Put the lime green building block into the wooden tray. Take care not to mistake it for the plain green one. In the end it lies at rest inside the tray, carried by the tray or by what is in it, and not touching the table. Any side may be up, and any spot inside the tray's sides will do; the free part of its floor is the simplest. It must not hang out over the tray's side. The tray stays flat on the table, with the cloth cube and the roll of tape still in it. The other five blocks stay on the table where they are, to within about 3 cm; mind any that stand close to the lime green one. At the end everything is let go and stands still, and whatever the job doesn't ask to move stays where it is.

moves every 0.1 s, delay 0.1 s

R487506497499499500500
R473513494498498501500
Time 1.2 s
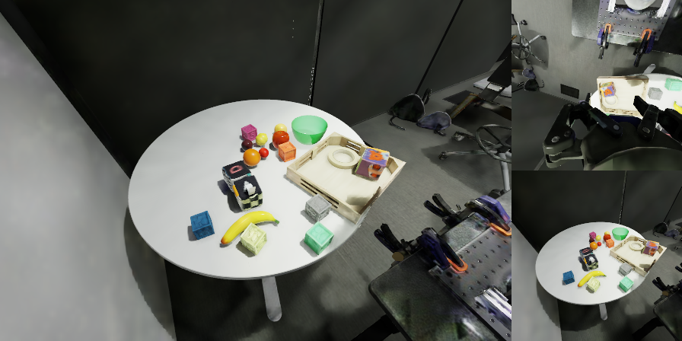C545 R608548343515596523419526448088e659473225

R461519492498497501500
R464517494
R463518494498499501500
R460518494497499502500
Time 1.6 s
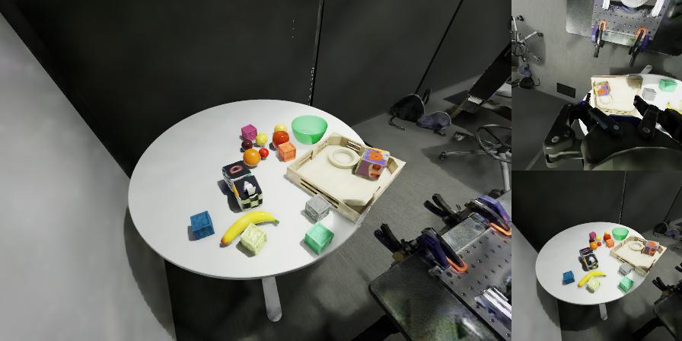C545 R599553340515596522421525444088e658470229

R455519493497498502500
R462514495498499502500
R460514495497499502500
R457515494497499502500
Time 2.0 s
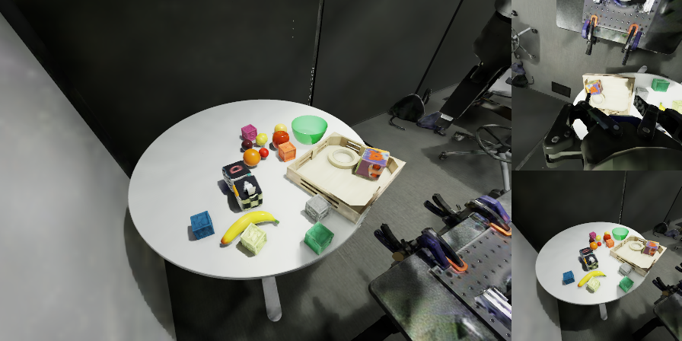C545 R589559338513597521422523441088e655466235

R452517493497498502500
R460514495497499502500
R459515494497499502500
R457516494497499502500
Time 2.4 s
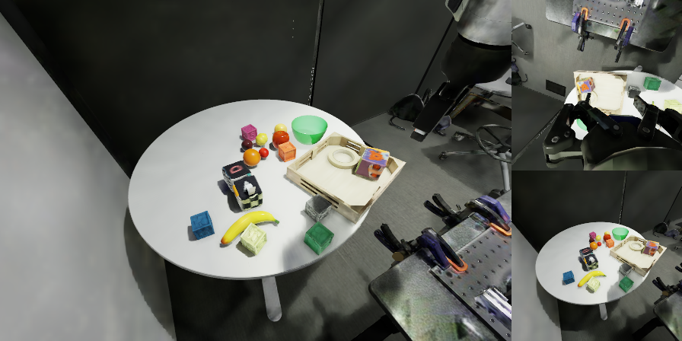C545 R579564336511598519424521439088e650462242

R452518493497499502500
R460515494497499502500
R458516493496499502500
R456518493496499502500
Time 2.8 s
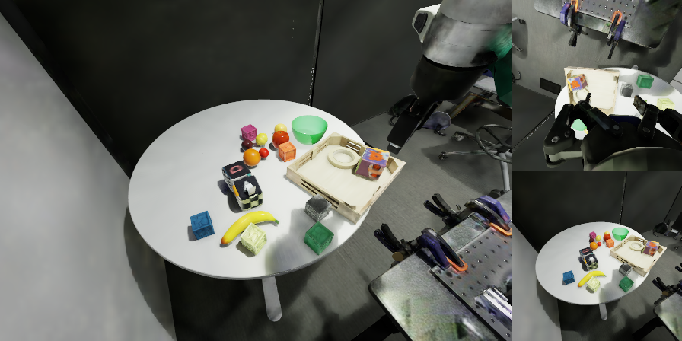C545 R568569334510598517425519436088e644459249

R451520492496499502500
R459516493497499502500
R458517493497499502500
R457518494497499502500
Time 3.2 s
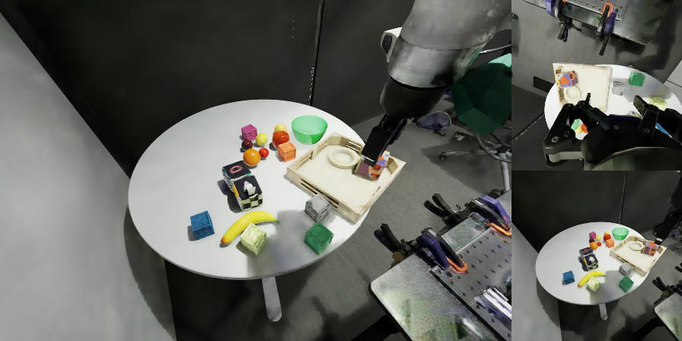C545 R558575331508599515427516434088e638457257

R453520494497498502500
R461516496497499501500
R460518497498499501500
R458519498498498501500
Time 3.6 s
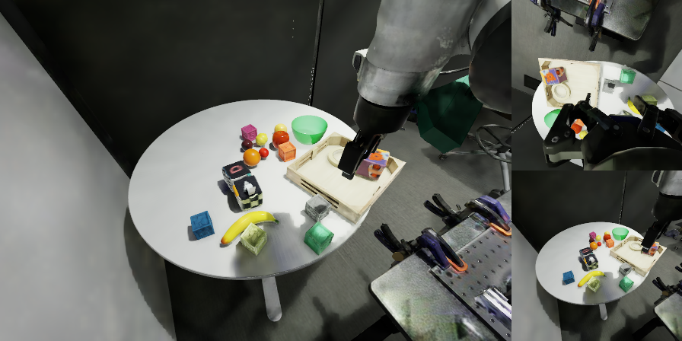C545 R547580328506599511428512432088e631456266

R454521497498498501500
R462517498
R460519498498499501500
R458520499498498501500
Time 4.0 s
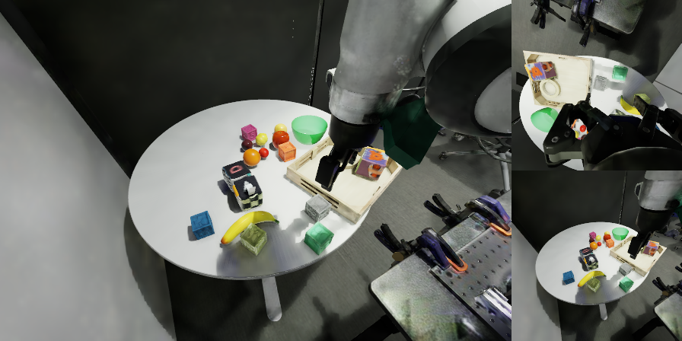C545 R537586326505599509430510429088e624457276

R454522497498498502500
R461518498
R460520497498498501500
R458521496498498501500
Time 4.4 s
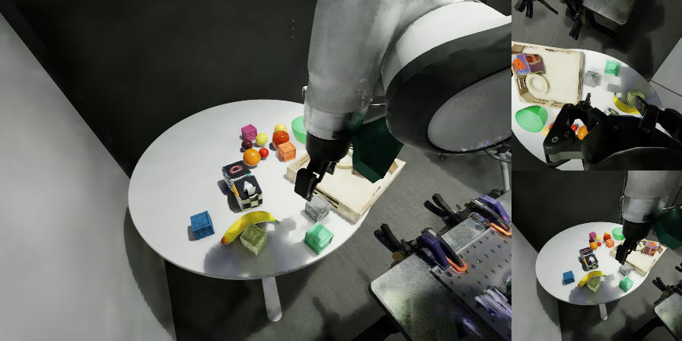C545 R527592325504600507432508427088e616460285

R453523495498498502500
R461519496
R460522497498498502500
R459523498
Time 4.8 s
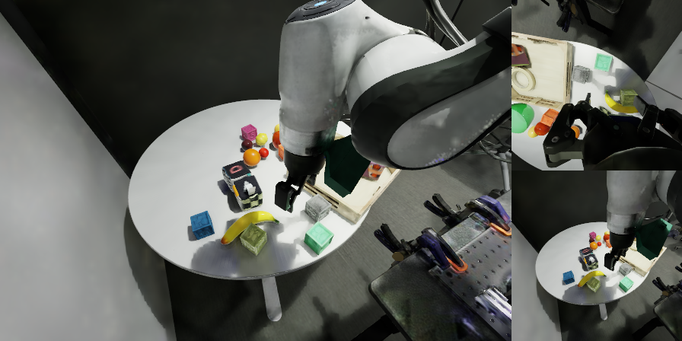C545 R517598322503600504434505425088e609465294

R455526497499498502500
R463521499
R462524499499498501500
R461526501499498501500
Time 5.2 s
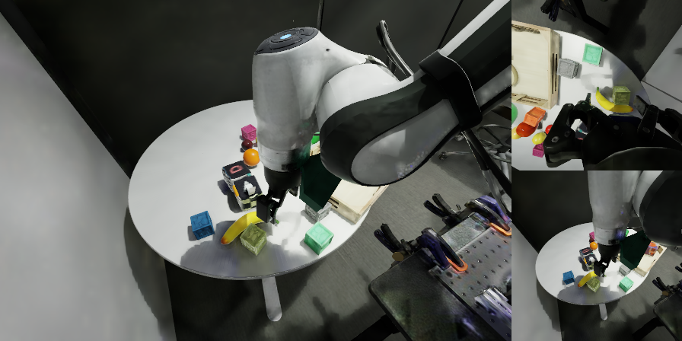C545 R507605319502600502436503423088e601471301

R459528500499498501500
R465525501
R470525502500500501500
R476523504
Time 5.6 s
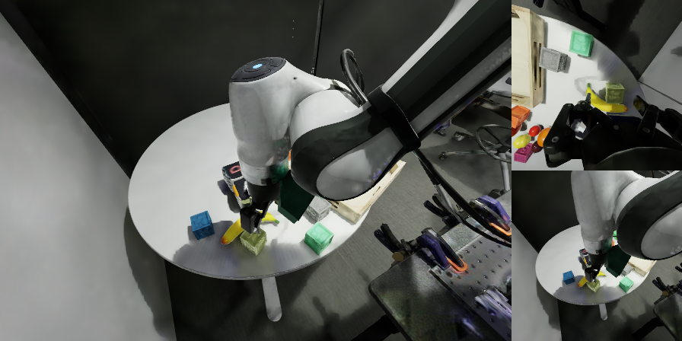C545 R499612317501600500438500421088e594478305

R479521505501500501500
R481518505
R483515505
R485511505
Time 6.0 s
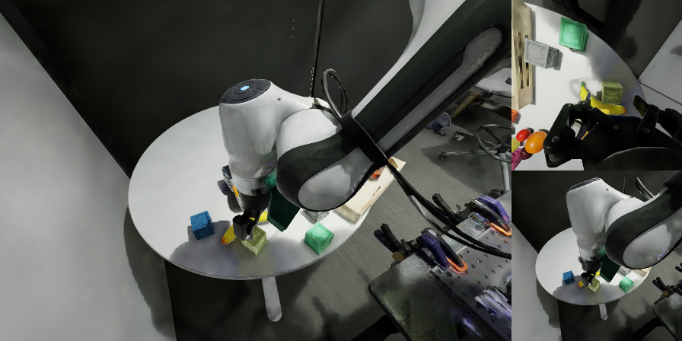C545 R495618317501600498439499421088e590483308

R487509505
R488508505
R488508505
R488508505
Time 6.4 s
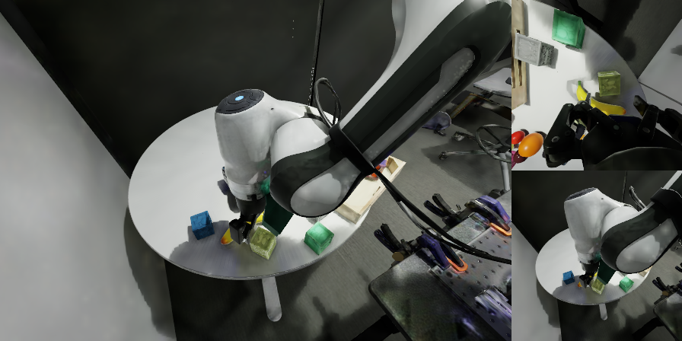C545 R493621317501600498439499421088e588486308

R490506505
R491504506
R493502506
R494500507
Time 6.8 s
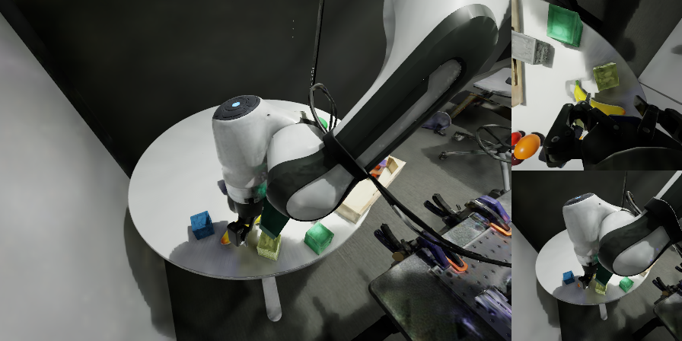C545 R492622316501600498439499421088e586487309

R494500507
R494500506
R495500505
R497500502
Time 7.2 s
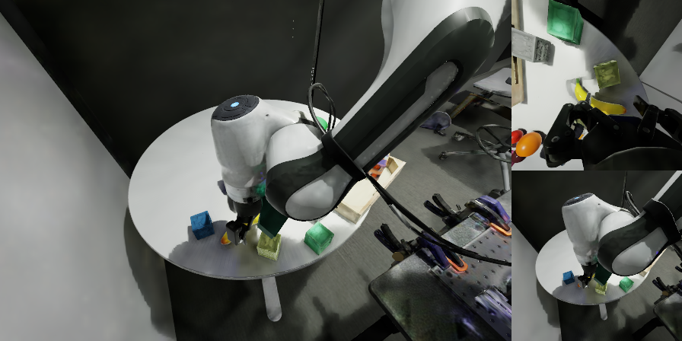C545 R491622318501600500438500421088e586487308

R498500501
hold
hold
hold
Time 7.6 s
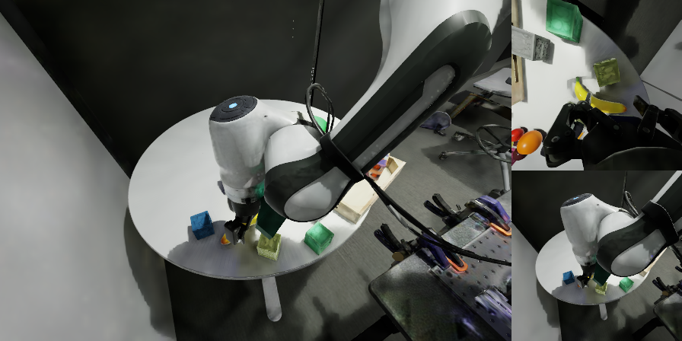C545 R490622318500600501438501421088e586488308

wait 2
R506500497499493500500
R511500495499487500500
R516500492499482500500
R520499490499479500500
R523497489499479500500
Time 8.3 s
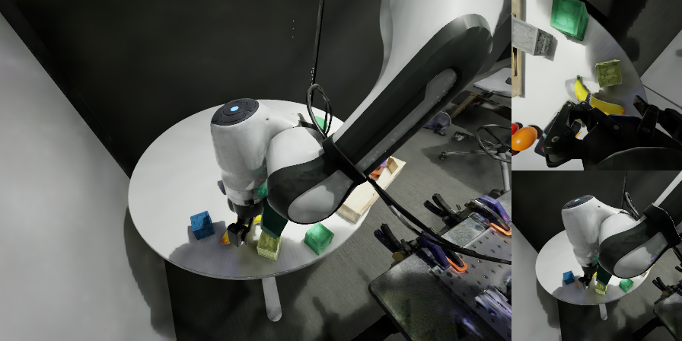C545 R491624317500600501449501414088e586488308

R525495489498479500500
R526502490499485500500
R527509491499490500500
R523507493499494500500
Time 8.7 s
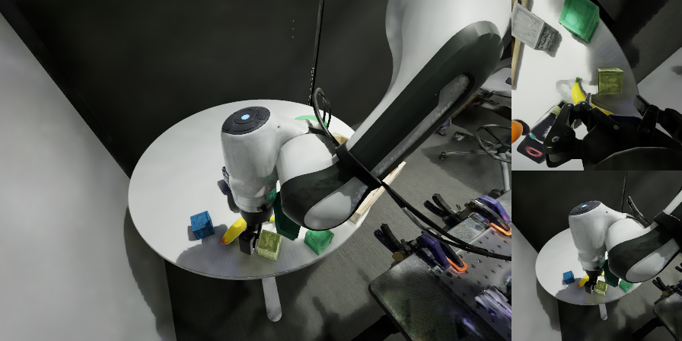C545 R496627314500600501461501408088e587487309

R518510496499496500500
R512512499500497501500
R509514501
R507515500
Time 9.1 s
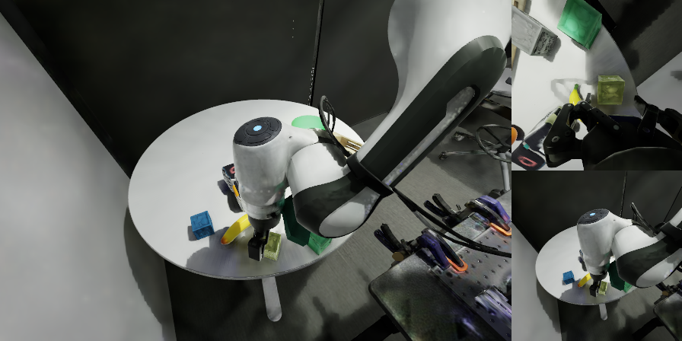C545 R499630314500600501464501407088e587488310

R505514498
R504511497
R503510498
R502509499
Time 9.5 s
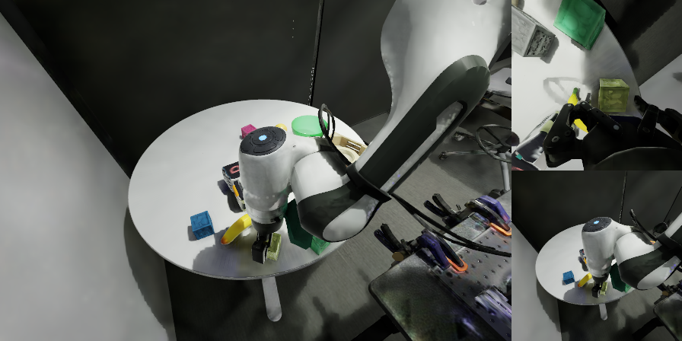C545 R500635313500600500465500406088e586490311

R501509500
R500507500
R500504500
hold
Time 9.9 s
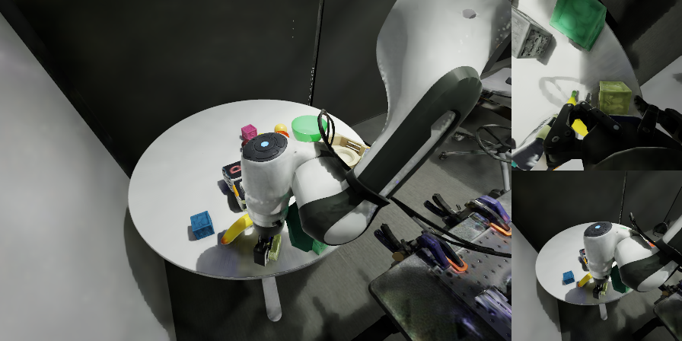C545 R500637313500600500465500406088e585491311

hold
hold
hold
R499499500500500500460
R500499500500500500460
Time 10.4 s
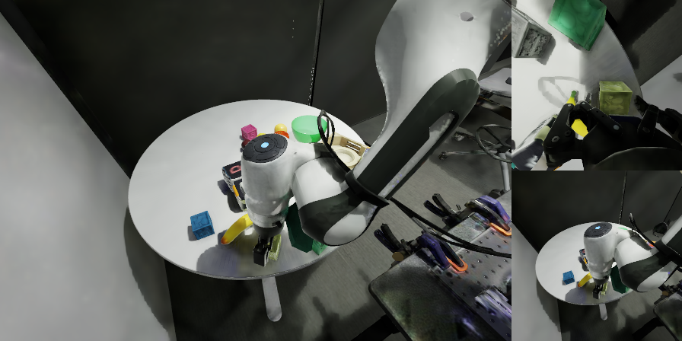C545 R500637313500600500465500406087e585491311

R500499500500500500460
R500499500500500500460
R500499500500500500460
R501500500500500500460
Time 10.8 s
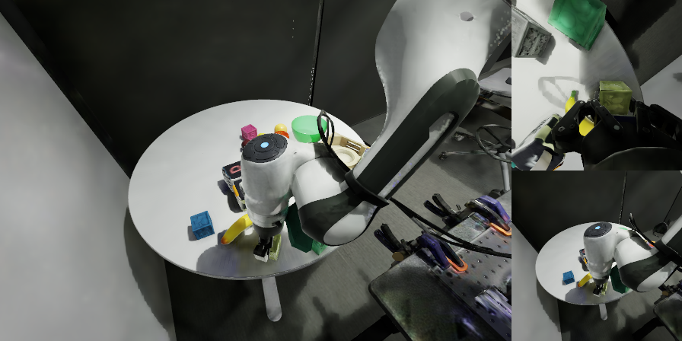C545 R500637313500600500465500406050e584491311

R501500500500500500460
R501500500500500499460
R501500500500500499460
R501500500500500499460
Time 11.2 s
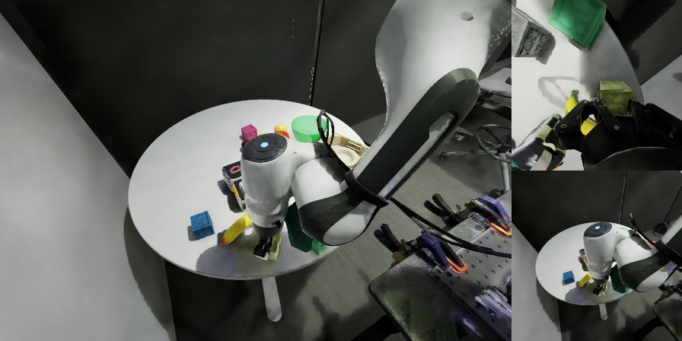C545 R500637313500600500465500406048e585491311

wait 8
R501477500
R501453500
R512437508
R526427516
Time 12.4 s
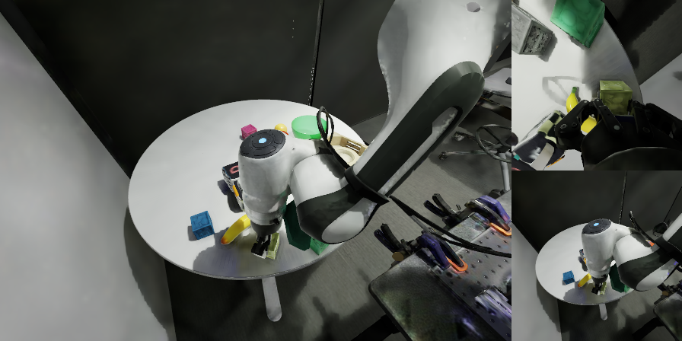C545 R497631314499600501464500407048e587488310

R541441524
R553459528499498498490
R558476527498498498490
R547487515497498498490
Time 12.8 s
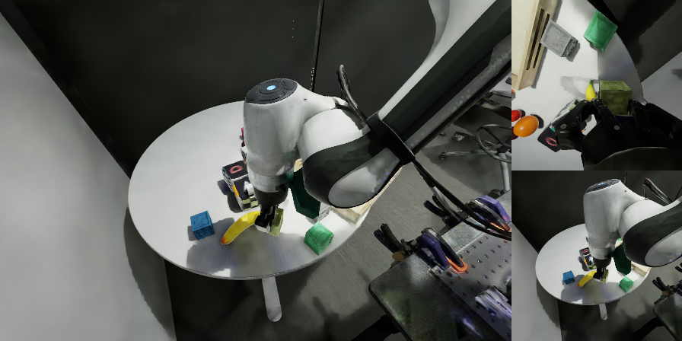C545 R506617324499600502463502407048e596478308

R543491514497498499490
R540492515498498500490
R543492519
R535492514
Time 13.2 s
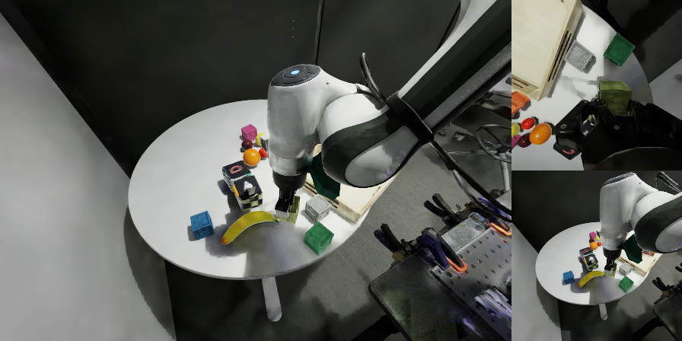C545 R516617331502600501464502407048e602475309

R536492516
R538492518
R542492522
R535492517
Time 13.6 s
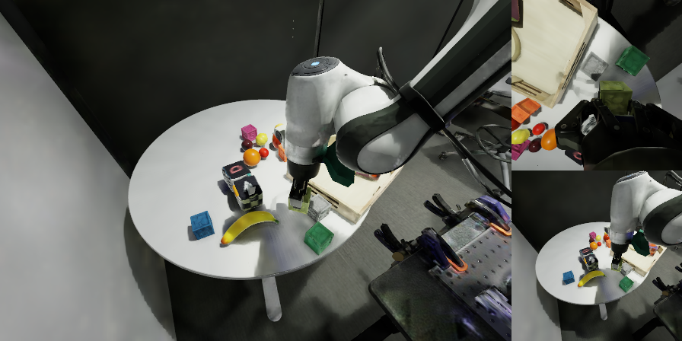C545 R525616338502600501464501407048e606473310

R536492518
R537492519
R541492523
R534493518
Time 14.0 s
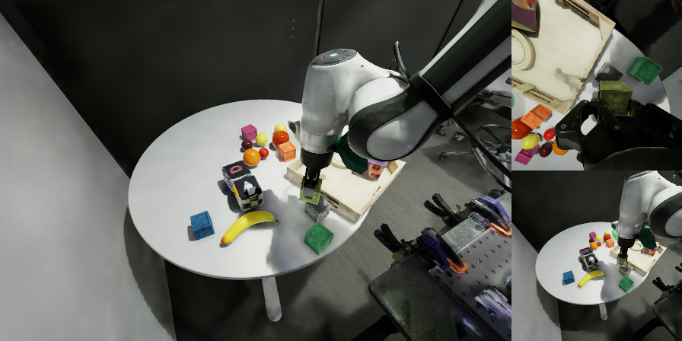C545 R534616345502600500464501407048e611471311

R536493519
R537493520
R541493523
R534493518
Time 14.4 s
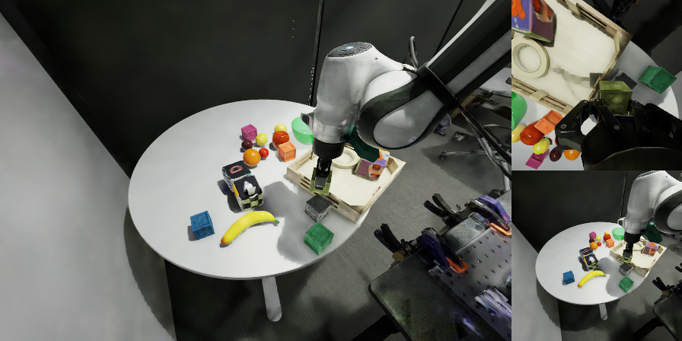C545 R543616353502600500464501407048e615470311

R535495519
R536498519
R540499523
R532499517
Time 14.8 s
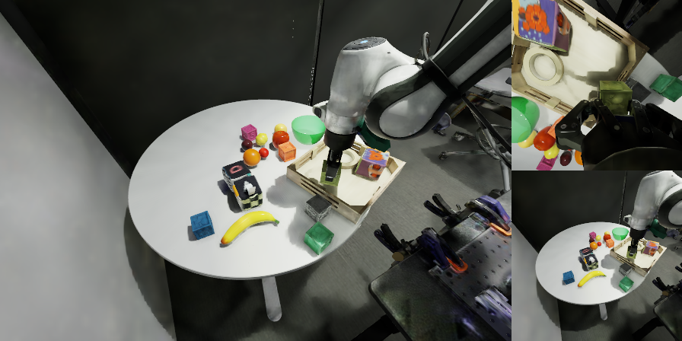C545 R552617361502600500464501407048e618469312

R530508515
R527517513
R526525513
R520523509499498502490
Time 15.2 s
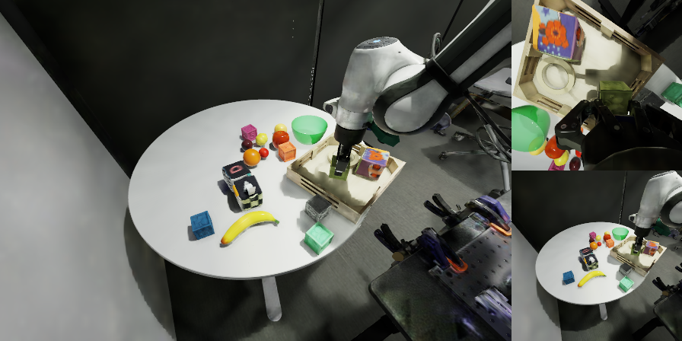C545 R560620366502600501463501407048e620470315

R512526505499497502490
R505525501499497502490
R501524501500497502490
R498522501
